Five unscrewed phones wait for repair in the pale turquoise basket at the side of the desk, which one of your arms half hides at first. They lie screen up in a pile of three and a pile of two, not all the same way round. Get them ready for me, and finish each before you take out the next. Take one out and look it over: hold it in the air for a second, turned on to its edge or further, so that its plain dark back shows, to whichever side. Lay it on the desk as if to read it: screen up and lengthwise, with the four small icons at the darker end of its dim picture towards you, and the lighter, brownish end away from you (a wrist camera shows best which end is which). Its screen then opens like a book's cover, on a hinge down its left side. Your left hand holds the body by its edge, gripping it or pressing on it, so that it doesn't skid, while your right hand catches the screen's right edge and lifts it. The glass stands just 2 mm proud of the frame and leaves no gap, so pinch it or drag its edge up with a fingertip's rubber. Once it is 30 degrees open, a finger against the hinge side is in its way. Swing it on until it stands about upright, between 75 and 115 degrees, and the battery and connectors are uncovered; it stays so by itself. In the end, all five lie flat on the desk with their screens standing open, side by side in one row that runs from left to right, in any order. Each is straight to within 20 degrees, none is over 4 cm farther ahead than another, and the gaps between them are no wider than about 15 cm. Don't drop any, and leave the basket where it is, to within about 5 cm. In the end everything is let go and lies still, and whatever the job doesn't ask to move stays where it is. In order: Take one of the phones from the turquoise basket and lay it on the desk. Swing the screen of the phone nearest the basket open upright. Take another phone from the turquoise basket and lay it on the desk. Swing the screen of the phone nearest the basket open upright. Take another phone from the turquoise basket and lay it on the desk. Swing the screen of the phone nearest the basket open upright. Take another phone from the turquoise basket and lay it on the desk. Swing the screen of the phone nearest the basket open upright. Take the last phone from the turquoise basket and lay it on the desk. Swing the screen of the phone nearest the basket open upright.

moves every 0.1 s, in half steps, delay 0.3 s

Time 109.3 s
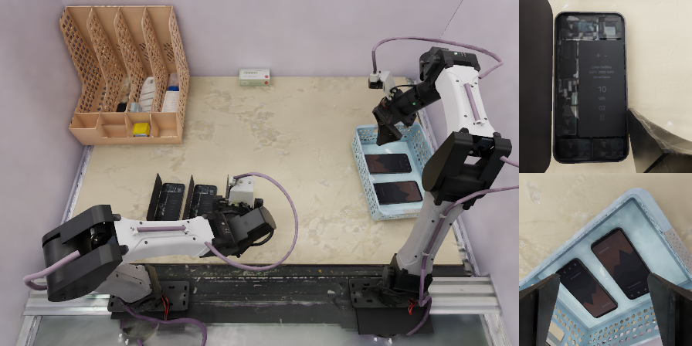C562 R591679378458590514544508589088 L480705326501567575600505494072

R518596448486446489500 L519520507499510490490
R512606449485466493500 L522524511500506488490
R512584458489480495500 L522528511501504491490
R511566462490488496500 L523526512502504489490
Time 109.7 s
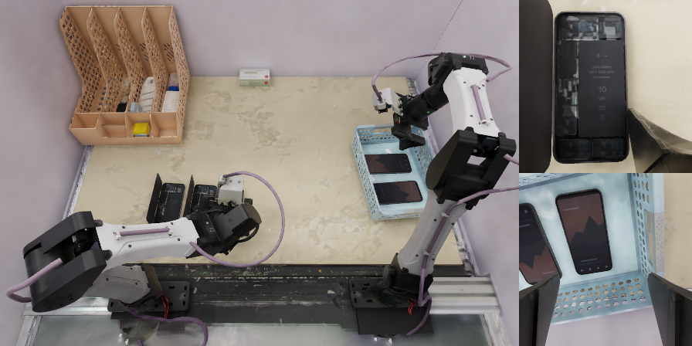C562 R598687377465594505505497600088 L477708326503568573599506491072

R509536466490492496500 L515524507500504493490
R508520460488494497500 L508522502498506496490
R507510455484496500500 L504514500497506498490
R505510449481496500500 L504512498496506500490
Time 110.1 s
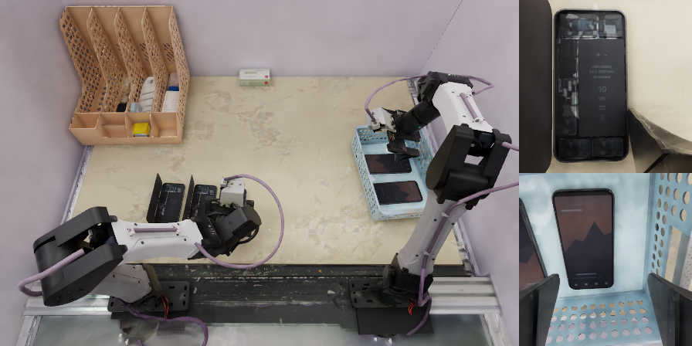C562 R599698378467594504499495600088 L479712327505566575600503491072

R505510447481496500500 L500510496495506501490
R503510445480496502500 L498510496493506503490
R502508447480496502500 L498510496493506503490
R499502455483498501500 L498510496493506503490
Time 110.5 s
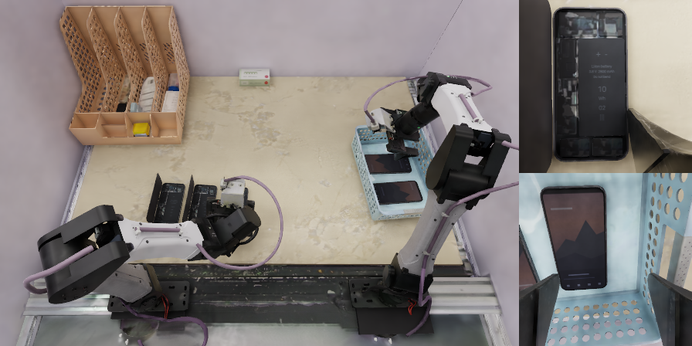C562 R600698379467594506498493600088 L480713328507565576600501491072

R500498465487500502500 L499510495493506503490
R500496474490500501500 L497510493493504503490
R499494486 L497510493493504503490
R500492496 L495510492493502503490
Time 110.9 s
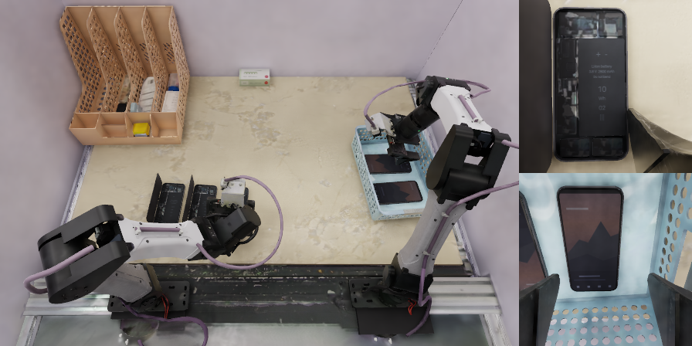C562 R600700374467595499496499600088 L480713328507565575600500490072

R499492502 L495510492495502504490
R501492505 L495510492495502504490
R500494507 L495508492495502504490
R500492507 L495508492495502504490
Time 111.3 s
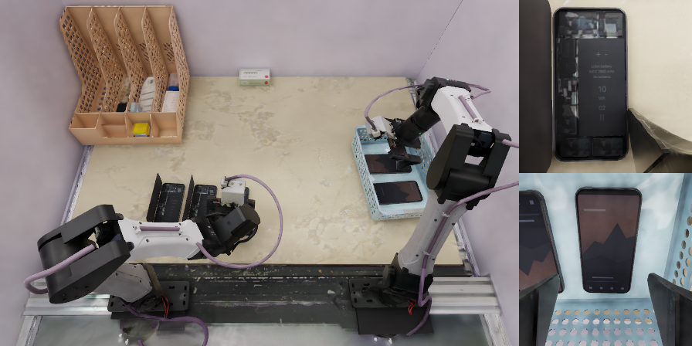C562 R599700371467594495496504600088 L480713329508566575599500490072

R500494507 L494508491495502504490
R500494507 L494508491495502504490
R500494507 L494510491495502504490
R500494507 L494508491495502504490
R500494507 L494508491495502504490
R500494507 L494508491495500504490
R500496507 L494508491495500504490
R501498505 L494508491
R500500504 L494508491495502504490
L494508491495502504490
